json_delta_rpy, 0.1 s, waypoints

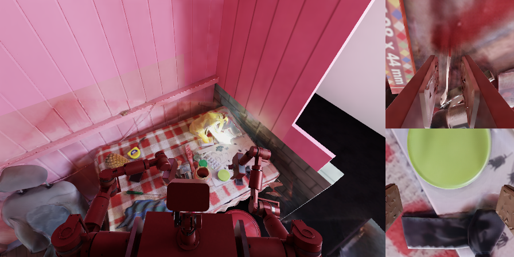R 488 -262 59, 1 24 -97, 100 -3 0, 74. L 450 111 25, -4 -26 -97, 98 -18 0, 16. Camera -80 -17 1224, 63 2 -78, 3 -100 0

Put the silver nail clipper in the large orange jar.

{"right": {"position": {"x": 0.5, "y": 0.4, "z": 1.0}, "rotation": {"roll": 0.0, "pitch": -0.1, "yaw": -0.2}}, "left": {"position": {"x": 0.1, "y": 0.1, "z": -1.4}, "rotation": {"roll": -0.1, "pitch": -0.1, "yaw": -0.4}}}
